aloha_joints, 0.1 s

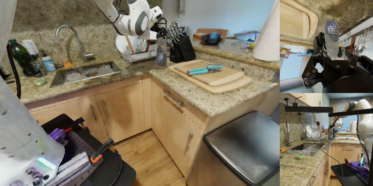R joints -2 35 3 -92 1 179 -3, 871 1 384, 79 2 -61, -2 100 1, 89. Camera 49 -433 513, 66 52 -55, 59 -81 -6
[-0.043, 0.605, 0.055, -1.611, 0.017, 3.129, -0.058, 1.00]

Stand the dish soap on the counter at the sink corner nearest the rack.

[-0.011, 0.734, 0.024, -1.413, 0.009, 3.055, -0.042, 1.00]
